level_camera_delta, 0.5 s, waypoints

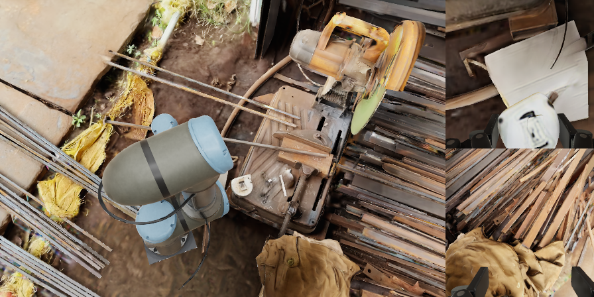R 334 823 -152, 44 88 16, 35 -1 -94, 88. L -101 1281 449, 25 97 -6, -53 8 -85, 64. Camera 1420, 0 93 37, 100 0 0

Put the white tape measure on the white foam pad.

L485588494501514500460
